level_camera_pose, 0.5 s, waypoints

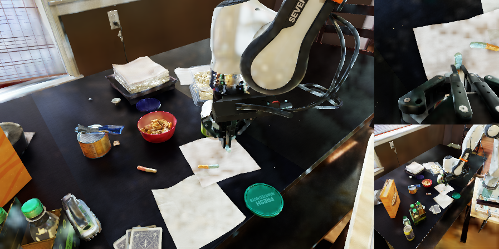R 84 439 489, 1 100 -1, -99 0 -16, 9. Camera 493, -3 61 79, 100 4 0
R521610372501600499401500484009

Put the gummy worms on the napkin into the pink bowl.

R485601396500600500420500440000
